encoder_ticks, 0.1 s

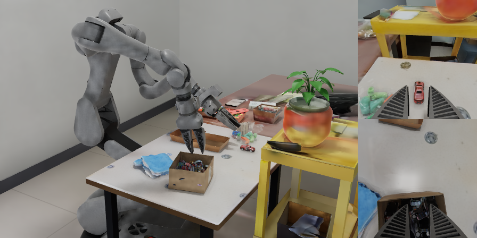R joints 59 -59 -146 -115 43 -31 40, 500 -235 116, 16 20 -97, 99 -2 16, 36. L joints 68 16 17 -132 -53 67 49, 582 93 110, 82 -11 -57, -13 -99 0, 37. Camera 965 -1730 818, -32 88 -34, 94 34 0
2723,1371,388,740,2539,1695,2508,36,2827,2230,2243,541,1450,2805,2608,37

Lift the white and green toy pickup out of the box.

2710,1369,403,739,2539,1676,2508,37,2826,2228,2242,540,1451,2807,2608,38
